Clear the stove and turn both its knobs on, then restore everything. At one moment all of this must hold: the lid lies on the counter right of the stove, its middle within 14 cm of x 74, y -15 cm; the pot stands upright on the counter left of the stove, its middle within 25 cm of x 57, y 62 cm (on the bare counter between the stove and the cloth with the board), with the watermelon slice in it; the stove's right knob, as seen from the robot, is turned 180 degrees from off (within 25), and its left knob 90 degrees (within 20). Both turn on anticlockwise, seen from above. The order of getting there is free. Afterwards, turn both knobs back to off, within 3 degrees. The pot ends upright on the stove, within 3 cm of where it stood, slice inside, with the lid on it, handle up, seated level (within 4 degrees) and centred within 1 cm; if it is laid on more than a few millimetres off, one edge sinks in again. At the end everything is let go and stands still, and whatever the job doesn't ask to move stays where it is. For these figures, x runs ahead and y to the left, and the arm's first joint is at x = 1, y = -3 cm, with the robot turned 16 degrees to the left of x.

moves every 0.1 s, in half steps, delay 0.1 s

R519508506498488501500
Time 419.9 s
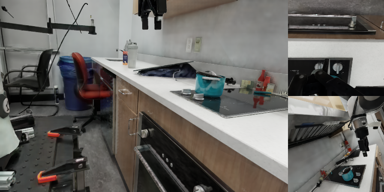C515 R506482408510599512457494590088e398396342

R539514509497478499500
R566522517496464500500
R589528523496454500500
R579522521496464500500
R586522525494460501500
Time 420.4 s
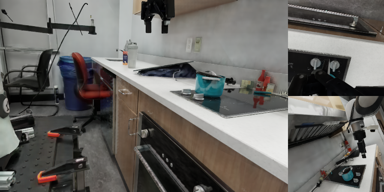C515 R515487410507599511440495580088e406396346

R590522529493456499500
R574512524495464498500
R581514525495460498500
R588516526493454499500
R598516527493448499500
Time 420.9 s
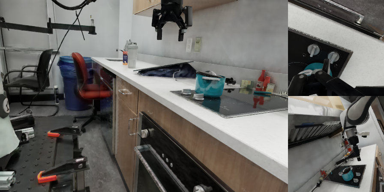C515 R526490414506599511424497565088e419397352

R605518528491444500500
R608520529490444503500
R610518528488442504500
R610516528488442504500
R611516525488442504500
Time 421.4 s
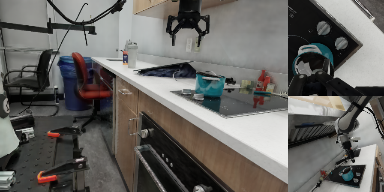C515 R542495419504600508407501536088e435402360

R610516523488442504500
R609514522490444503500
R585510516493458504500
R575508514493464504500
R566504513493468504500
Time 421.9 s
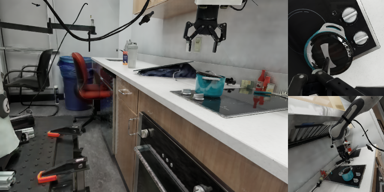C515 R558499422502600504400502507088e450411367

R559500514495468503500
R554500512495472503500
R540498508497480504500
R535498506497484504500
R530498505497484504500
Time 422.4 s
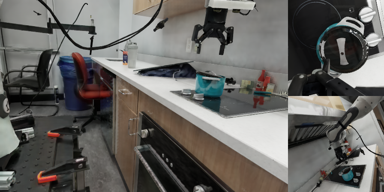C515 R566500425501600502400501491088e458418370

R529498503496484502500
R527498504496486502500
R526498502496486502500
R526498502497486504500
R523498501497488504500
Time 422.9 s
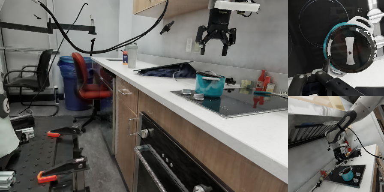C515 R569501426501600501401501484088e461422372

R518496500499492503500
R513496500499494503500
R508494498
R505494497
R503494496
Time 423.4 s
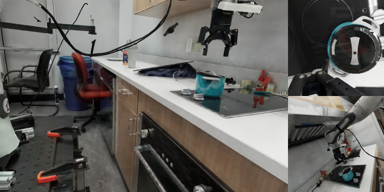C515 R571501426501600501402501482088e463424372

R503494496
R503494496
R504498498
hold
hold
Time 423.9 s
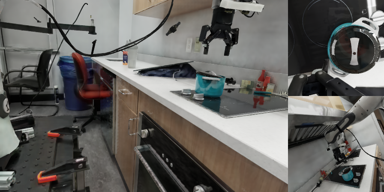C515 R571500425500600501402500481088e464425372

hold
hold
hold
hold
hold
R496516502503498510472
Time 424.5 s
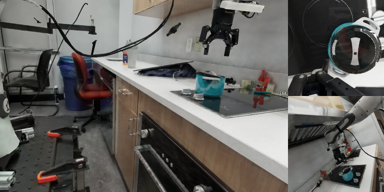C515 R572500426500600501402500481088e465427372

R494534506504496520472
R496550509507496526460
R501556515511496526466
R507548517510498519475
R507538517508498511482
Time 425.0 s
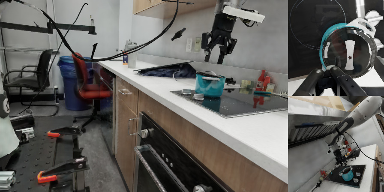C515 R569508425487599501403487478048e469432373

R505526518507500505491
R500520518506500503500
R498510517505500502500
R497510515507500501500
R498512513507500501500
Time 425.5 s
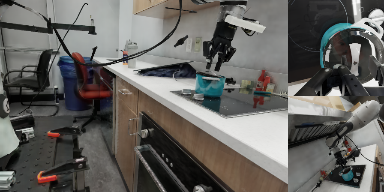C515 R570512426485599501404485478039e472437373

R498518513506500499500
R497522511
R498520513506502499479
R499516512506502499479
R499512512506502499483
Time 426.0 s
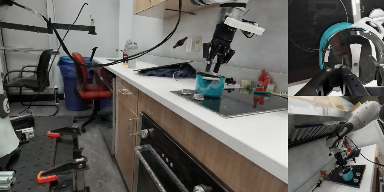C515 R569513426484599501404485477026e472438374

R499510512506502499492
R499508512506502499500
R499508512506502499500
R500506509
R499504503
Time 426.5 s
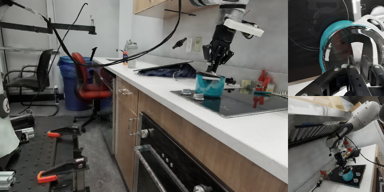C515 R569514427484599503404485477018e472438374

hold
hold
R496500497
R496500497499500498482
R495500496499500498482
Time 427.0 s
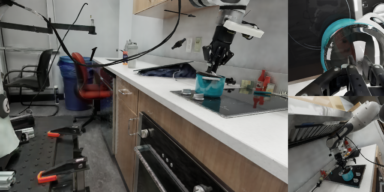C515 R570515428485599504404486478015e472437373

R495500496498500501485
R496500497498500501489
R498500496498500501489
R498500496498500501489
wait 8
R498484501
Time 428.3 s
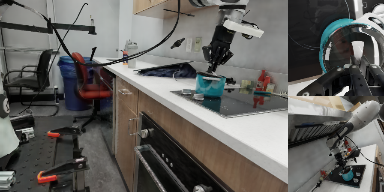C515 R569515427485599504403486478011e472436373

R498466501
R502440490499510498490
R509414479497522495490
R517420455499528494490
R520440435499530494490
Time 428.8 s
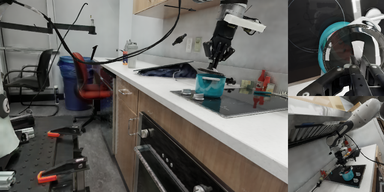C515 R570508423486599503402486484011e471434371

R520464422500528496490
R510484438502522499490
R510494438504522498490
R513494439503524496490
R518494432503526494490
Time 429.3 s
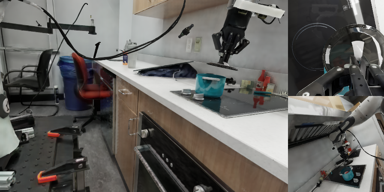C515 R572504407486599502401486496011e469429367

R517490450503522494490
R518490445504522491490
R521488441504524491490
R523490431504526491490
R519490449504522491490
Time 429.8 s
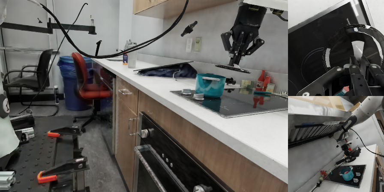C515 R575504392487599502401487508011e467425362

R521490446504522491490
R522490443502522492490
R524490435502524492490
R524490451502520492490
R527490447504522491490
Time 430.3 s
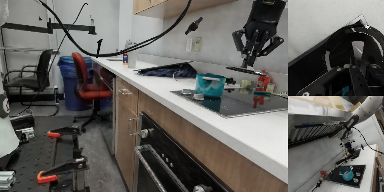C515 R577504376489599502403489520011e467423357

R527490445503522489490
R531490434503524489490
R526490450503520489490
R527500447502524490490
R528510447502528490490
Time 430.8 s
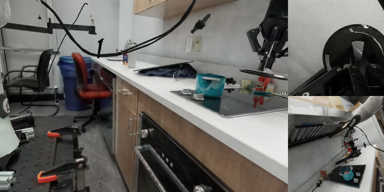C515 R579504363491600502405491529011e467422353

R528518447502528490490
R527542461501534488490
R526564477500538487490
R524572494500538487490
R520582508499538489490
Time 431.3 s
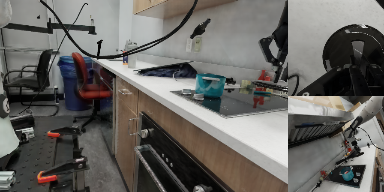C515 R581514352494600501413494549011e467423351

R521582514499536489490
R523578517499532489490
R524564519499526489490
R525552521499522489490
R526540520499520489490
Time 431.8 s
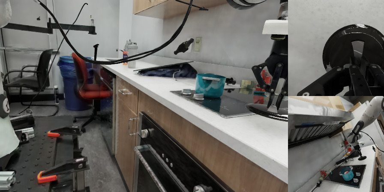C515 R580528351496600500422497562011e468424352

R526532520500516491490
R527526517500514491490
R527522517500512491490
R527520517500510491490
R528520519502506490490
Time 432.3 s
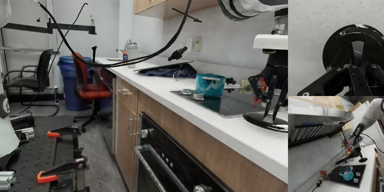C515 R580532351497600499425498566011e469425352

R529520521502506492490
R528520519501504493490
R528514519501504493490
R528510519501504493490
R531504520501504493490
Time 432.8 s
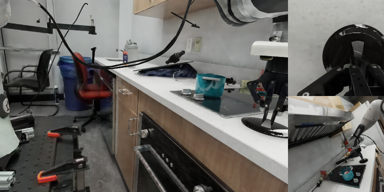C515 R580535351497600499426498567011e470426353

R531502520502504492490
R531502520502504490490
R531502520502504490490
R525502516501502493490
R516502514
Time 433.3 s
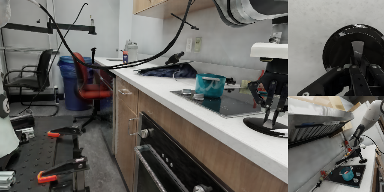C515 R582535352500600500426500568011e470426353

R512500510
R509500504
R507498501
R504498498
hold
